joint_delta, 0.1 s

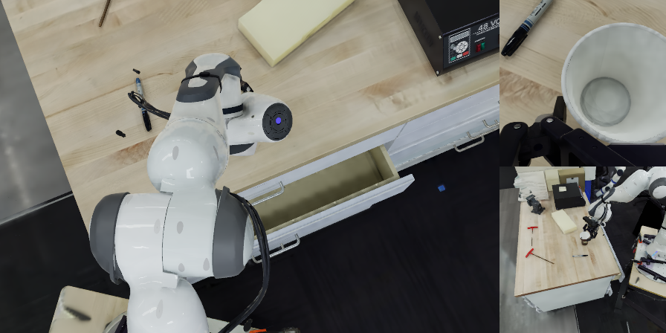R joints 14 26 -8 -125 82 149 56, 588 117 68, 29 49 -82, 86 -52 -1, 88. Camera 92 -89 1525, 25 6 -97, 23 -97 0

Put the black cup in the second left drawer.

R500502501501505503494499
